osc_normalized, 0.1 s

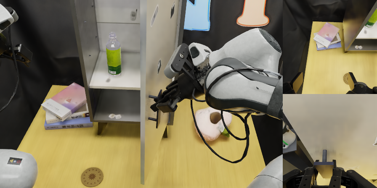R 264 -63 528, 17 66 -73, 97 -26 -1, 31. L 348 387 580, 49 -1 -87, 2 -100 2, 90. Camera -333 -71 1080, 75 7 -65, 9 -100 0

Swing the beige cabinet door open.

[0.000, 0.000, 0.000, 0.000, 0.000, 0.000, 1.00, 0.000, 0.000, 0.000, 0.000, 0.000, 0.000, -1.00]
